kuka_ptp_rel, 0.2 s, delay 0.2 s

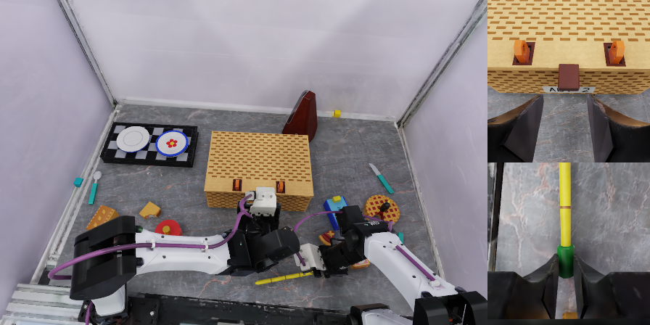R joints 11 72 33 -53 -32 -94, 143 -214 36, -14 51 -85, 97 26 -1, 18. L joints -72 103 64 -8 -69 -44, 264 -30 153, 96 5 -27, 5 -100 1, 51. Camera -83 -12 884, 55 3 -83, 8 -100 2

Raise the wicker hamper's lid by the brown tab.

R: PTP_REL {A1 0.06, A2 0.50, A3 -0.76, A4 1.27, A5 0.00, A6 0.07}
R: GRIP(0.0)
L: PTP_REL {A1 0.97, A2 0.35, A3 -0.44, A4 2.34, A5 0.76, A6 1.68}
L: GRIP(50.1)
